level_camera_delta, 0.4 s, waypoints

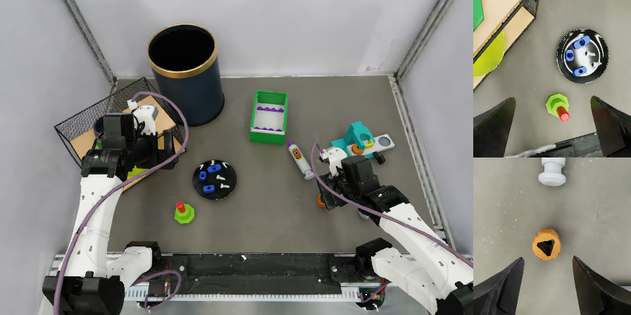R 253 875 360, -27 78 56, 90 -1 45, 56. L -232 741 417, 24 74 63, 97 -16 -17, 88. Camera 965, -3 87 48, 100 3 0

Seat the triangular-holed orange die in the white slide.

R496525506503505503499
